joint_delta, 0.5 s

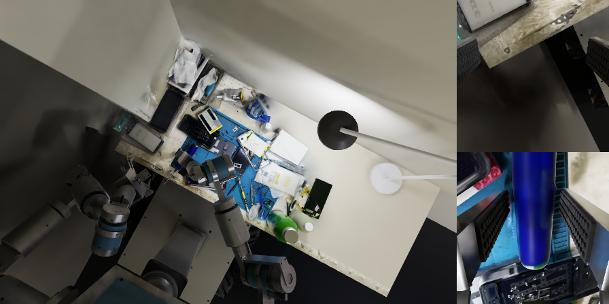R joints 162 -115 -145 -32 56 82 -121, 429 151 26, 3 30 -95, 17 94 30, 43. L joints 43 94 -31 -115 -39 147 -51, 319 255 149, 15 26 -95, -47 -83 -30, 85. Camera 478 -9 1098, 4 2 -100, 48 -88 0

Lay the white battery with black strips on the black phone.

R500500500500500500500501 L496502505503494498495501
